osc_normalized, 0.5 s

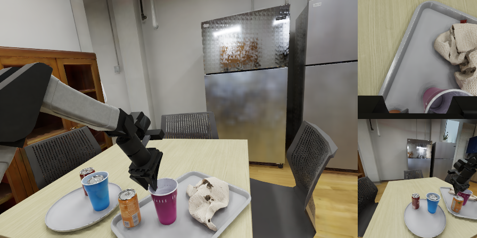R 461 -98 107, 43 -19 -88, -23 -97 10, 30. Camera -37 -338 453, 94 23 -23, 21 -97 -11

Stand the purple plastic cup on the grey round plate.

[0.001, 0.001, 0.003, 0.000, 0.000, 0.000, 0.22]
